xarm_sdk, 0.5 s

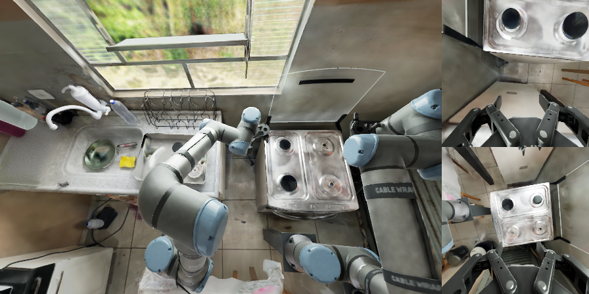R 391 -449 411, 0 0 -100, 99 -16 0, 80. L 529 -60 153, 0 0 -100, -99 -11 0, 88. Camera 145 -1 1083, 37 9 -93, 3 -100 -8
right.set_servo_cartesian([390.5, -449.2, 411.5, -180.0, 0.2, 80.6])
right.set_gripper_position(778)
left.set_servo_cartesian([529.4, -60.4, 152.8, 179.9, 0.3, -83.4])
left.set_gripper_position(850)

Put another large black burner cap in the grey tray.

right.set_servo_cartesian([390.3, -449.3, 411.4, -180.0, 0.2, 80.7])
right.set_gripper_position(780)
left.set_servo_cartesian([399.6, -213.7, 88.4, 179.9, 0.2, -88.1])
